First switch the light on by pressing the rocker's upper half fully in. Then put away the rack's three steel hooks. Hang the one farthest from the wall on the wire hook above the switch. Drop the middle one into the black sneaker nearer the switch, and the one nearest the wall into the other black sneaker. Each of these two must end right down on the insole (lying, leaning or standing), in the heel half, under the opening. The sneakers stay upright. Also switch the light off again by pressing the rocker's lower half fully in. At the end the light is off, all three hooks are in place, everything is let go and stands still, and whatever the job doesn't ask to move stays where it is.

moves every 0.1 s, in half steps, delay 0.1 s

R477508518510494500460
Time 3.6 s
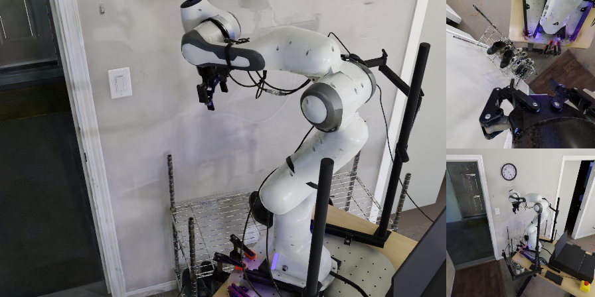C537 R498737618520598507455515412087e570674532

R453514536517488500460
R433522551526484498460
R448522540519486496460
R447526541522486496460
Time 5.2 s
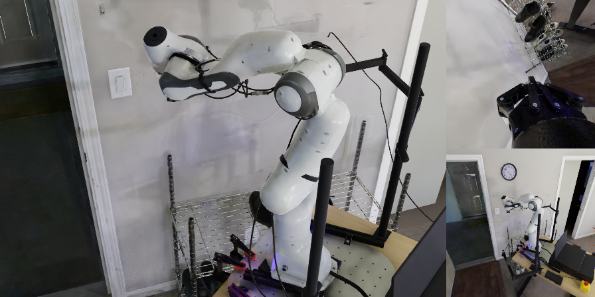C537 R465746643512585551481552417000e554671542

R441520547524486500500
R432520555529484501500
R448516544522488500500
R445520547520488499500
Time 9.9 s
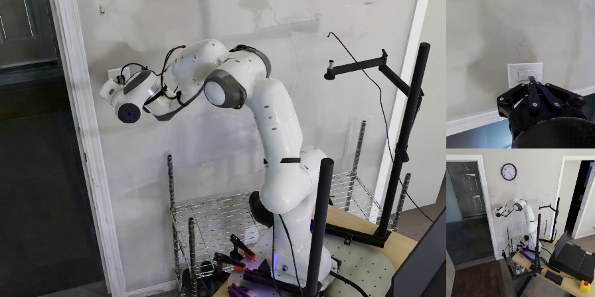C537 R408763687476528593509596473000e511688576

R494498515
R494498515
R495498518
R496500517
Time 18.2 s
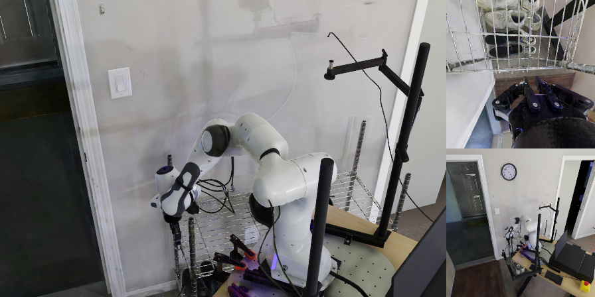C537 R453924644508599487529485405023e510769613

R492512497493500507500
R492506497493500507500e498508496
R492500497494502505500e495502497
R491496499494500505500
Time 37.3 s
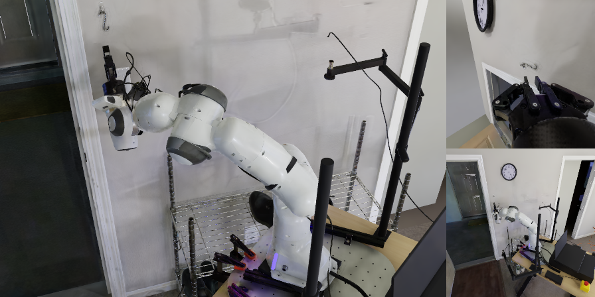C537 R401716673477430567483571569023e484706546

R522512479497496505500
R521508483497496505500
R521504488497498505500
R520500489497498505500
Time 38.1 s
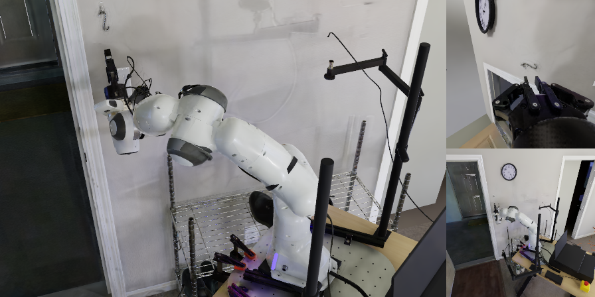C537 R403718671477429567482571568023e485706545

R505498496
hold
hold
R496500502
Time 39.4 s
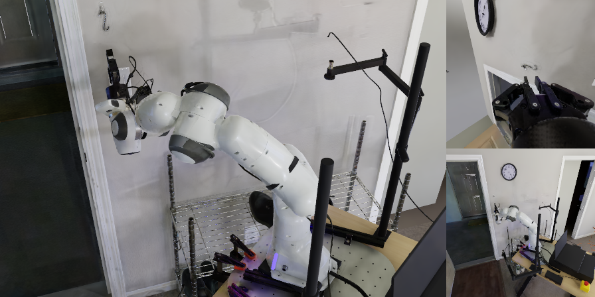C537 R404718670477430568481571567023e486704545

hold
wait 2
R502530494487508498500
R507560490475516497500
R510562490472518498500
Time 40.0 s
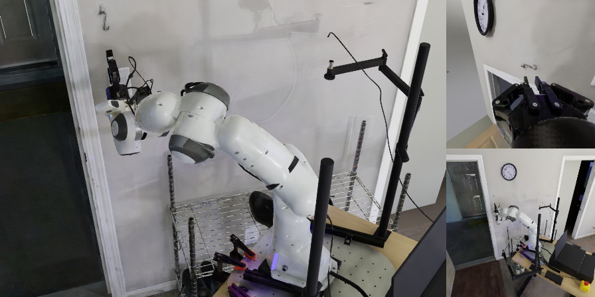C537 R404720670478432570481573566023e486704545

R515574489465524495500
R521582488457526495500
R521566490462524495500
R522572486459524493500
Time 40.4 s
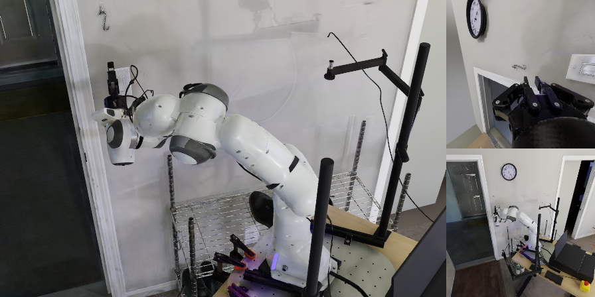C537 R405732668484443580487582556023e486703544

R525582485454526492500
R524572487461522493500
R523578484459524493500
R526586484454526492500
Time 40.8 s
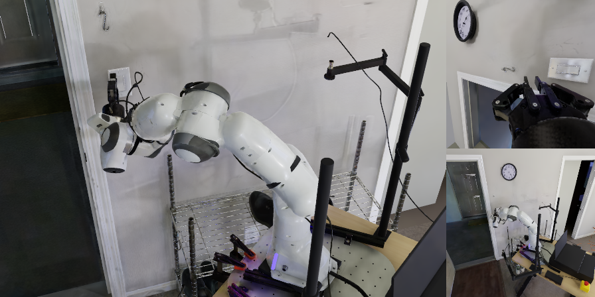C537 R406740666491455589493589545023e488702543

R522574489459522493500
R520578489459520493500
R520586492455522491500
R518578495460520491500
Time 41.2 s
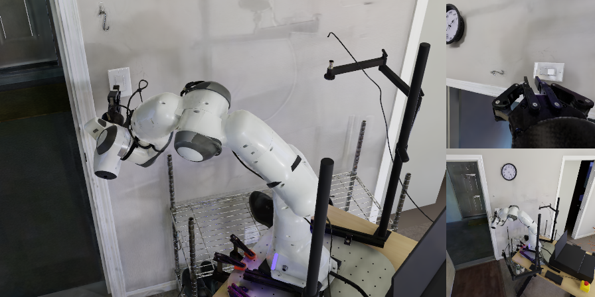C537 R409751663499471596499596529023e488701543

R516582494459518493500
R515588493457518492500e506492523
R513580495459516493500
R513586495459514493500
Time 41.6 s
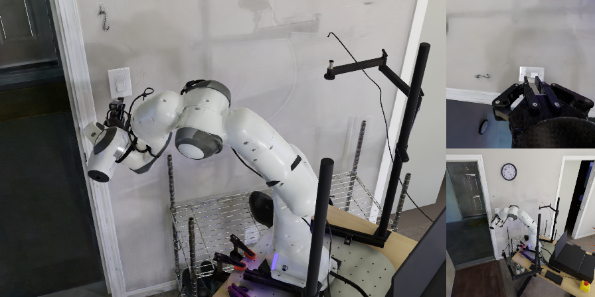C537 R412763661507487599504599513023e489700545

R516592494457514492500
R516588494460512491500
R516592491458510490500
R516598491455510491500
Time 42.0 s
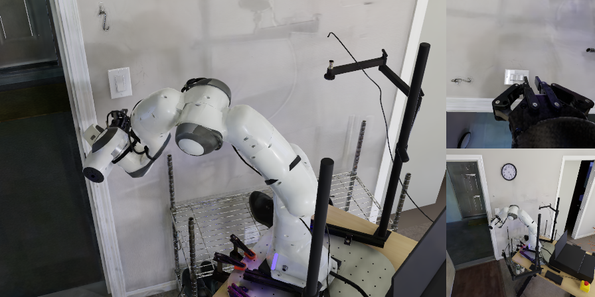C537 R414775660513503599507600496023e489700548

R516594491457508492500
R517596493457508492500
R517600493458506490500
R517598493458506490500
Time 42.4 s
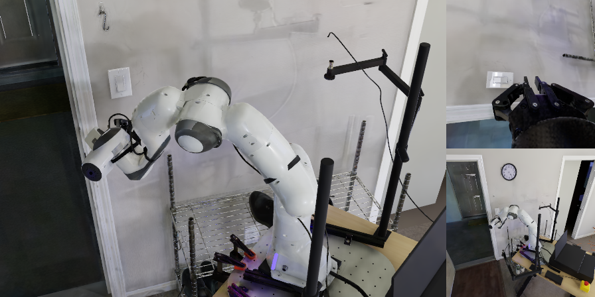C537 R417788658518520596510597478023e489701551

R520604492458504490500
R522608493458502490500
R522612493458502490500
R526616494458500490500
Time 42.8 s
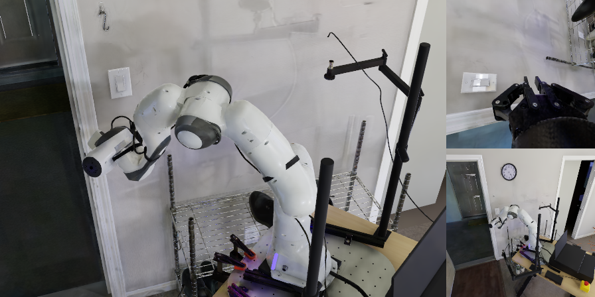C537 R419800657520537591513591460023e489701555

R527620492458500490500
R529622493458500490500
R522592493469500493500
R522592493469498493500
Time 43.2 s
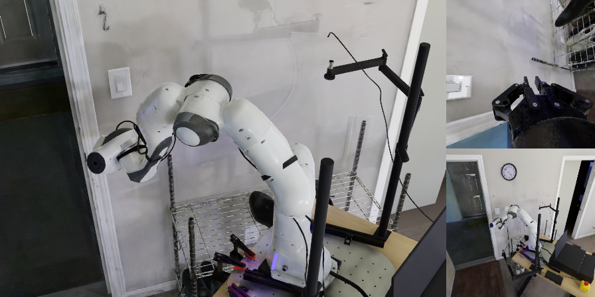C537 R423816656522553582517581443023e488704560

R522596493467498492500
R526610491462496491500
R522592496469498493500
R524594497467498494500
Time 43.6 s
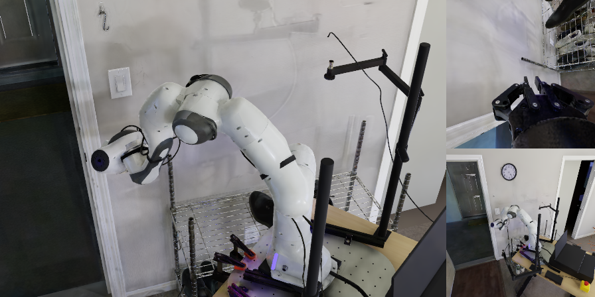C537 R426827655523563574521571433023e487706565

R523600494466498493500
R523610494461498493500
R517590497470498494500
R514594500469498496500
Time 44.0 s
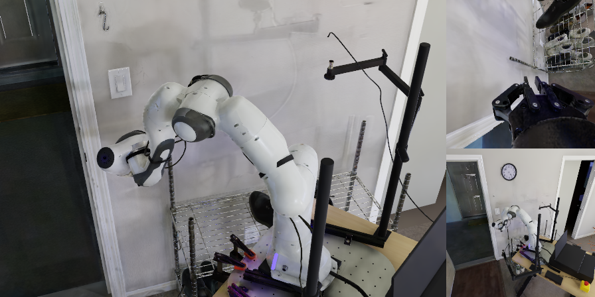C537 R430839654525573564525559423023e487709570

R514600500469496496500
R516612499465496495500
R512594504472498495500
R513598506472498498500
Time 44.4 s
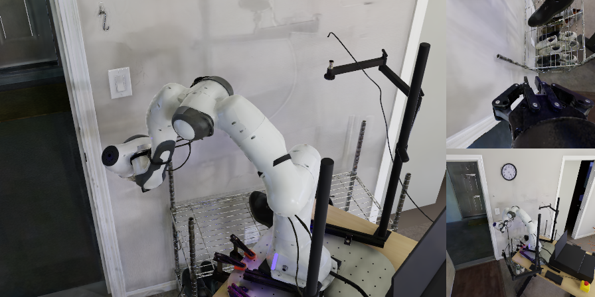C537 R433848653526579555528549417023e487712576

R512604504471498499500
R516614501466496500500
R514598505473498501500
R514602507474498502500
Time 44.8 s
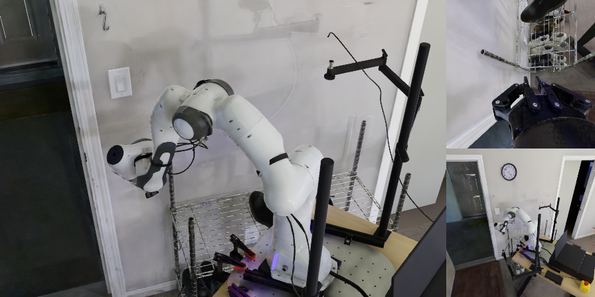C537 R435859652526585545530537412023e488718582

R514606507473498503500
R515616503469498506500
R514600505477500506500
R516604509477500508500
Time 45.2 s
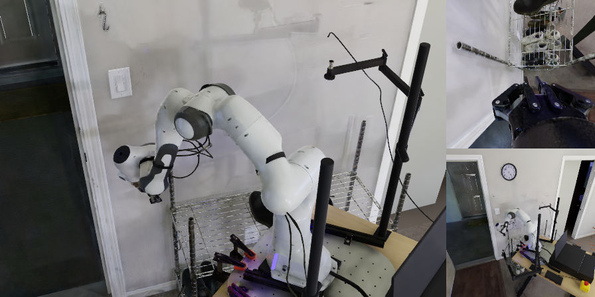C537 R438871652525590535531526409023e489725590

R516610509477500508500
R518618505473498511500
R515604506479500510500
R516608509479500512500
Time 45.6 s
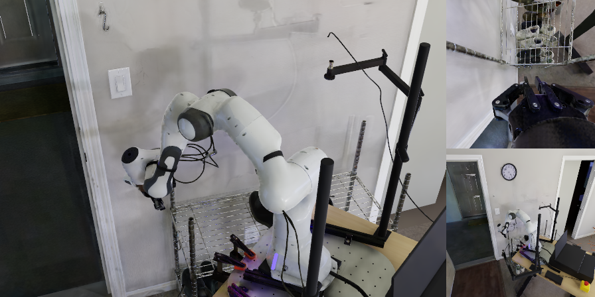C537 R440882653522594525531518407023e491733597

R516612509479500512500
R517622507477500516500
R517608507481502514500
R520612506483502515500
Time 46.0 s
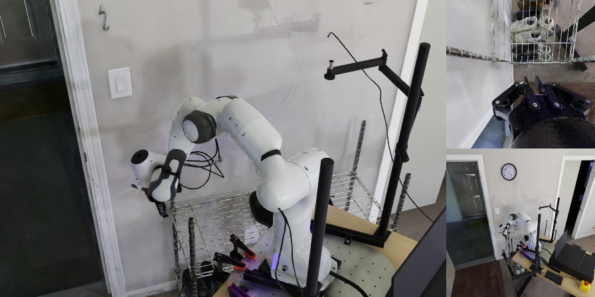C537 R442893654516597516531510405023e495742603

R520616506481502516500
R521622505480502518500
R518610505484502516500
R518606505485502514500
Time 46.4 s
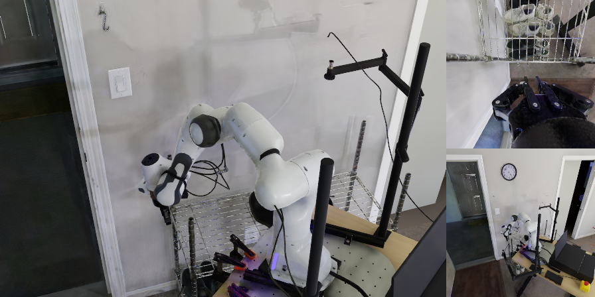C537 R445906655508599507530504405023e501753609

R516596501486500513500
R513588499486500513500
R514580497489500512500
R516574499492502509500
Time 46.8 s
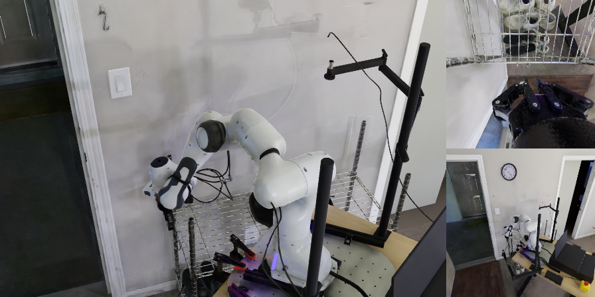C537 R446914656504600502530500405023e506761612

R515568496493502507500
R515564493494502505500
R516560491494500505500
R517560490492500504500
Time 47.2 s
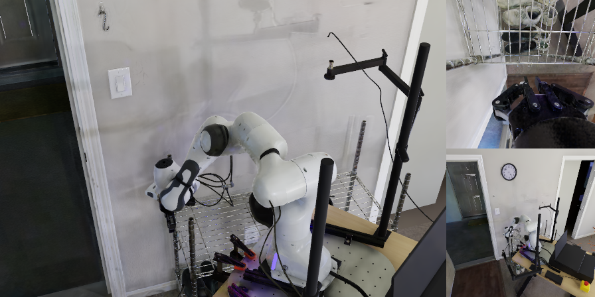C537 R446918657500600499530499405023e509767613

R520558489492500504500e500550486
R521554488493502503500e497544486
R521548488
R520544489
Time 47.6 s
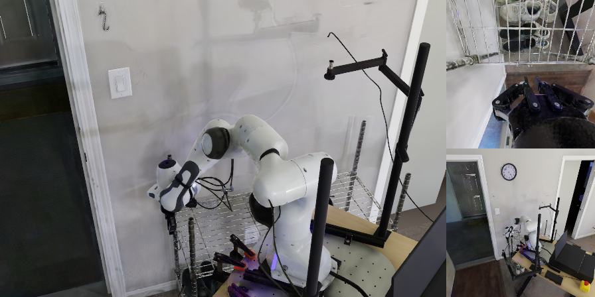C537 R446921657497600496529497404023e510771613

R520540489
R520538489
R518534491
R511524495
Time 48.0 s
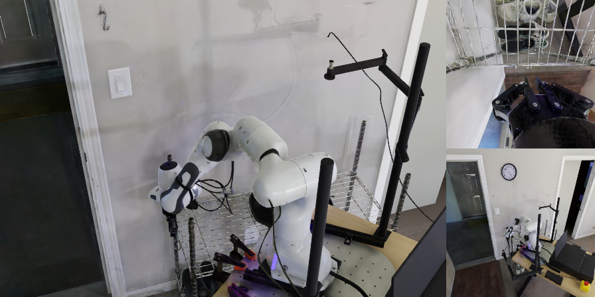C537 R448925656498600495529496404023e510773612

R503512499
hold
R498496503
R501494503
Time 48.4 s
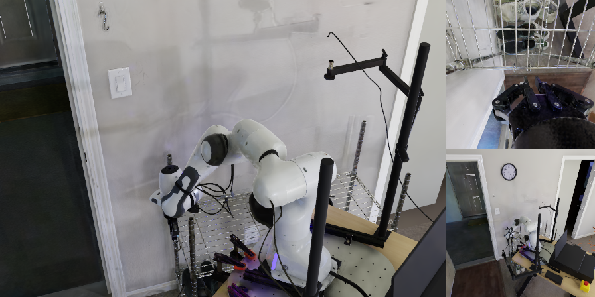C537 R448927656498600496529497404023e509775611

R503496499
R504498498
R504498498
R502498497
R502498497
R502498497
R502498497
R502498497
R502498497
R502498497
R502498497
R502498497
R502498497
R502496497
R503496499
R503496499
R502496501
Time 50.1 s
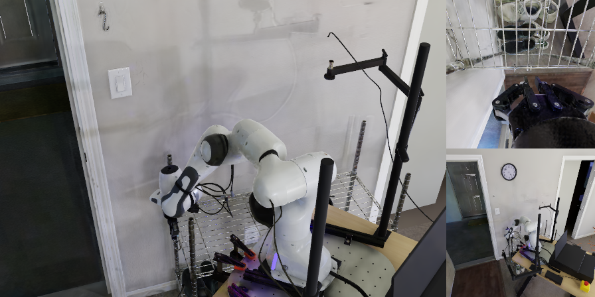C537 R448927656498600496529496404023e509775611

R500496500
hold
hold
hold
hold
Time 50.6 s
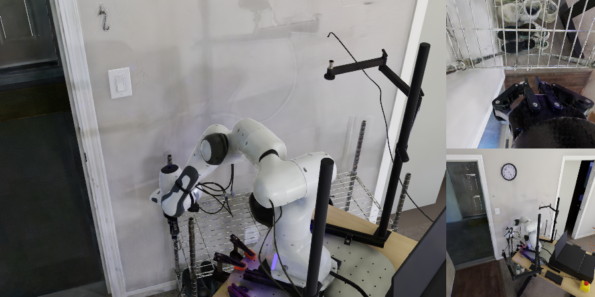C537 R448926656498600496529496404023e509774611

hold
R506516499
R508528498
R508532498
R509540501
R507542505
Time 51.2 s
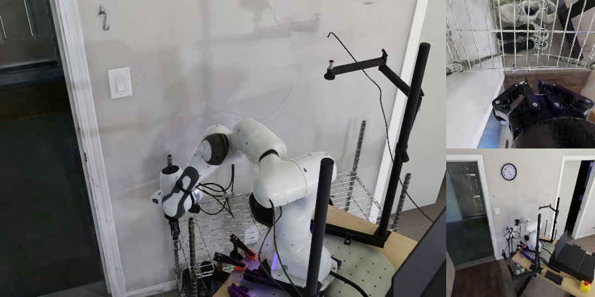C537 R450927655499600495529495404023e509775611

R503542509
R499540512
R496534512
R498532513
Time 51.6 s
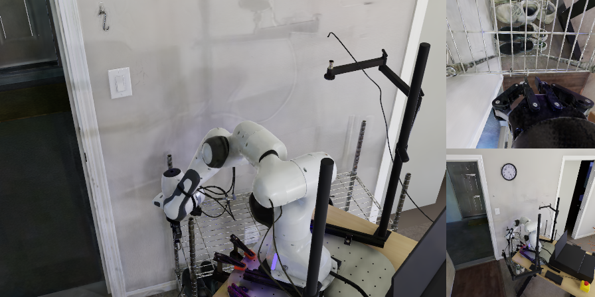C537 R451931654499600494529495404023e510778611

R500530514e493538478
R501528516e492536480
R503526517
R497524515506496502500
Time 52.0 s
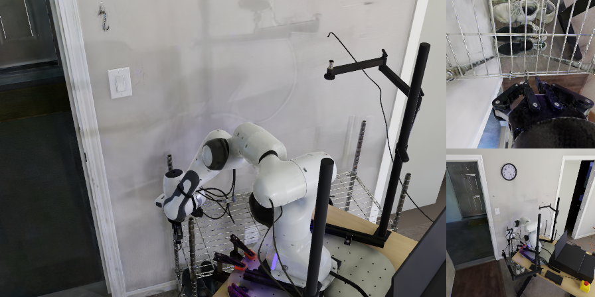C537 R452932654498600493528494404023e510779610

R497524515507496500500
R497522515507498500500
R497522515507498500500
R497522515507498500500
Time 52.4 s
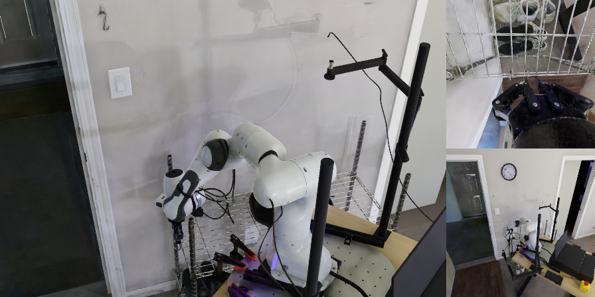C537 R452932654498600493529494404023e510779610

R497522515506498502500
R497520515
R497514515
R497506518
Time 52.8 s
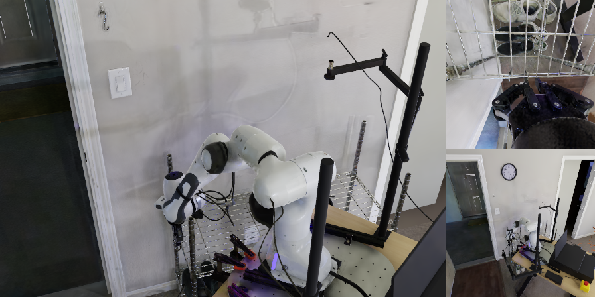C537 R452935654498600494530494405023e509781609

R499498516
R498494513
R500492510
R500492510
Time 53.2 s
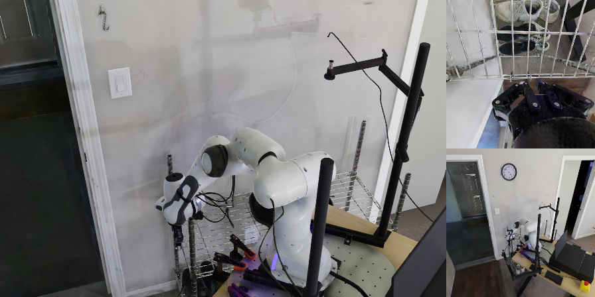C537 R452936655498600495530496405023e509783608

R500492507
R501494506
R502494501
R503496499
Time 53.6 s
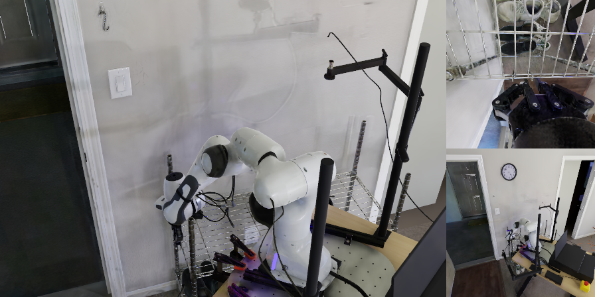C537 R452936656497600496530497405023e509784608

R503496499
R503496499498500499476
R503496499498500499476
R503496499498500499478
R504496498498500499488
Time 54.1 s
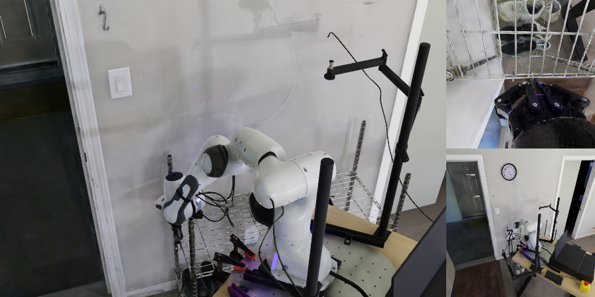C537 R452936656497600496530497405009e509784608

R504496498498500499494
R504496498498500499494
R504496498498500499494
R504496498
R504496498
R504496498
R504496498
R501486496
R499474494
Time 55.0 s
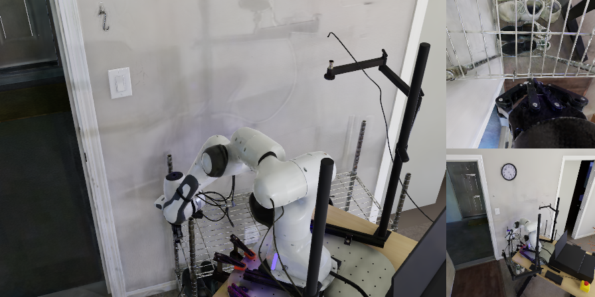C537 R452935656497600496530497405005e509783608

R491444492
R485416487
R483380483
R485354480
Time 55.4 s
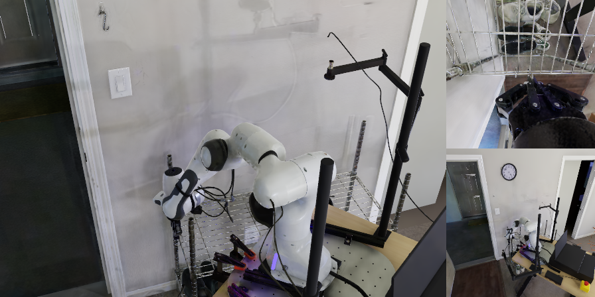C537 R450929658497600496530497405006e509776610

R506346480
R529346479
R569366482
R598382485
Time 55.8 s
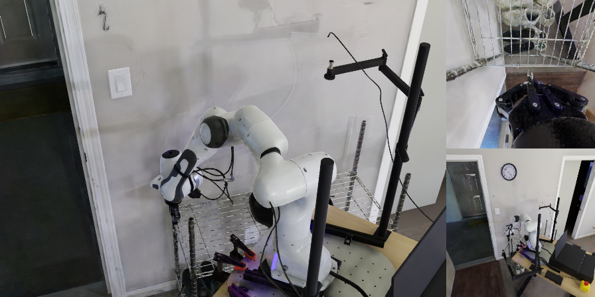C537 R453906660499600495531495405005e511754615

R602408486
R592424483
R575434484e540412501
R542448485504496505494
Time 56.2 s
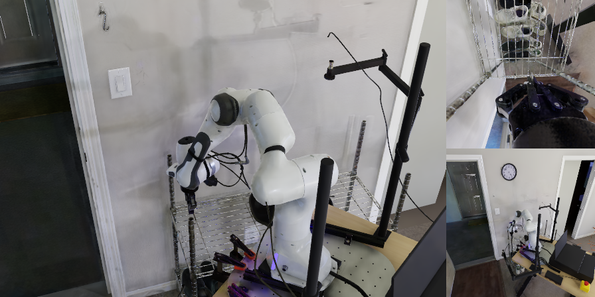C537 R470896661500600494528494404005e518739618

R534452490504496505494
R536452493504496505494
R544450499503496507494
R530458502503496507494
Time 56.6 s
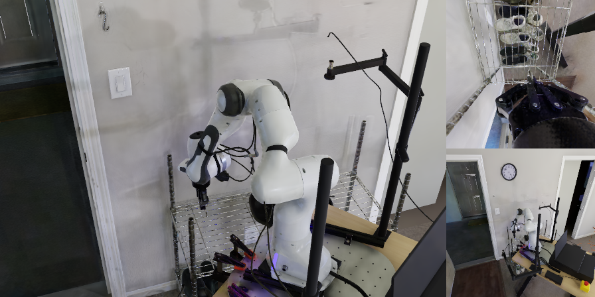C537 R481890661501600493529493404005e523730618

R535460505504496508494
R537462506504494508494
R546462508504492508494
R529468508505492506494
